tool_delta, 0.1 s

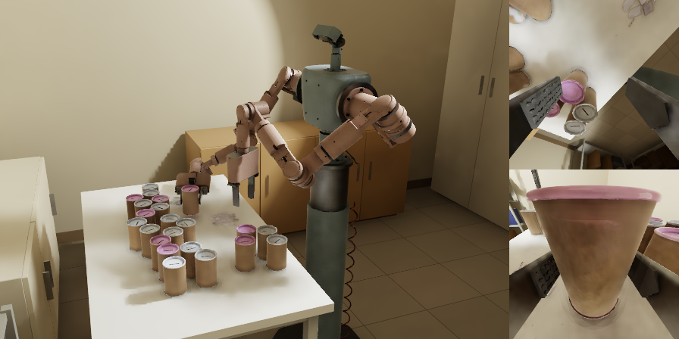R -268 823 1873, 3 18 -98, -100 -2 -3, 70. L -40 716 1647, 0 100 0, 58 0 82, 82. Camera 905, 0 34 94, 100 0 0

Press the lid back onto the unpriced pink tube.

R477507496501500502490 L503499498500501500500
